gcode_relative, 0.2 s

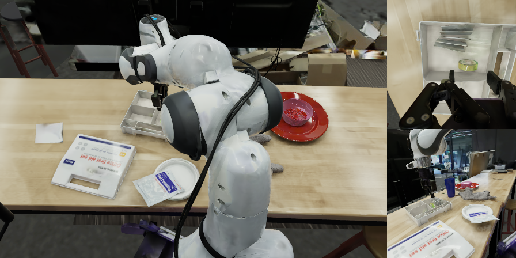R 456 421 99, 1 -1 -100, -98 -21 -1, 60. Camera -212 1 908, 58 25 -78, 41 -91 0

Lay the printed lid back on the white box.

G91 G1 X0.0 Y0.0 Z0.0 A-0.1 B0.1 C-0.2 S59.7
